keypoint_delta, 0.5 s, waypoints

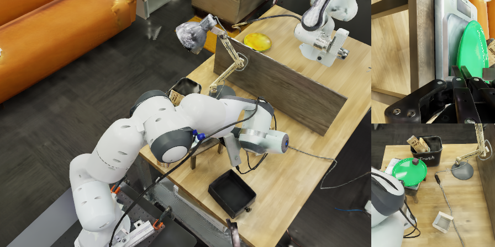R 122 1104 763, -66 56 50, -29 -81 52, 4. Camera 1295, 0 80 60, 100 0 0

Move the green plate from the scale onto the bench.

R470450490499496502501504498
